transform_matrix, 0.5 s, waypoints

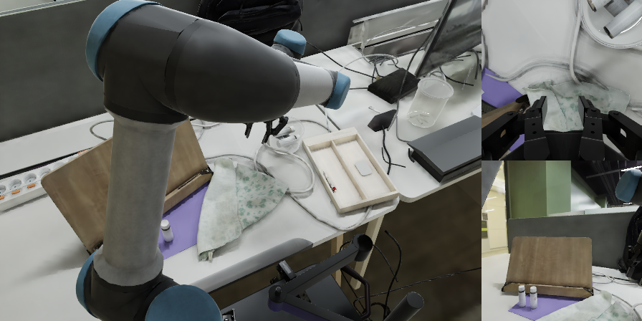R 449 -365 137, -1 29 -96, -67 -71 -21, 40. Camera -203 -1 875, 59 -28 -75, -43 -90 0
matrix: 0.740 -0.673 -0.006 0.449 -0.643 -0.710 0.287 -0.365 -0.197 -0.208 -0.958 0.137; gripper: 0.040

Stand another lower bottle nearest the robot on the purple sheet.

matrix: -0.080 -0.997 -0.002 0.495 -0.997 0.080 -0.001 -0.469 0.001 0.002 -1.000 0.119
